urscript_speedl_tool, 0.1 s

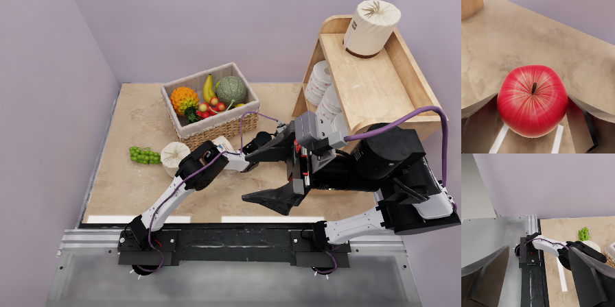R 31 401 176, -100 2 7, 7 0 100, 70. L 267 894 519, 94 10 32, 33 -23 -91, 73. Camera 945, 0 88 48, 100 0 0

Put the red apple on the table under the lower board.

speedl(in_tool([0.000, 0.000, 0.000, 0.00, 0.00, 0.00]), a=5) # right
rq_move(45) # right
speedl(in_tool([0.001, -0.004, 0.001, 0.03, 0.02, -0.05]), a=5) # left
rq_move(154) # left
